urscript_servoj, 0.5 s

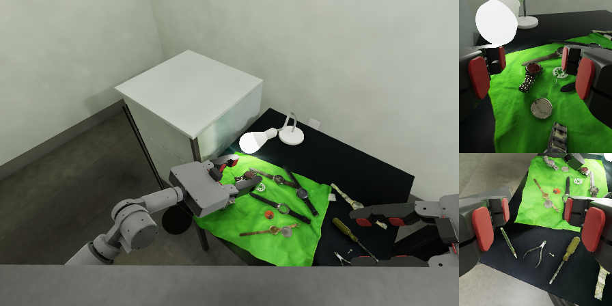R joints 63 42 54 111 -153 -50 33, 322 -323 193, 21 69 -69, 95 -32 -3, 106. L joints -84 -98 134 -101 -1 38 13, 623 -54 72, 58 -69 -43, -78 -62 -6, 106. Torso joints 474. Base. Camera 136 0 760, 64 1 -77, 1 -100 -1
servoj([1.1044, 0.7395, 0.9354, 1.9364, -2.6617, -0.8798, 0.5785]) # right
rq_move(0) # right
servoj([-1.4683, -1.7024, 2.3462, -1.7590, -0.0228, 0.6651, 0.2231]) # left
rq_move(0) # left
set_torso([0.474])
set_base([0.000, 0.000, 0.0000])

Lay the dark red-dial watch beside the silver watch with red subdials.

rq_move(1) # right
servoj([-1.4885, -1.7192, 2.3355, -1.6597, -0.0392, 0.6071, 0.2280]) # left
rq_move(54) # left
set_base([0.000, 0.000, 0.0002])
